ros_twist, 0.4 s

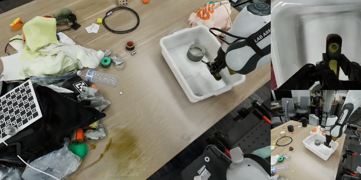R 433 -53 78, 0 -2 -100, 21 98 -2, 26. Camera 245 499 794, 38 -25 -89, -55 -84 0

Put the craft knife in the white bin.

twist: {linear: {x: 0.000, y: 0.001, z: -0.066}, angular: {x: 0.00, y: 0.00, z: 0.00}}
gripper: {position: 0.000}
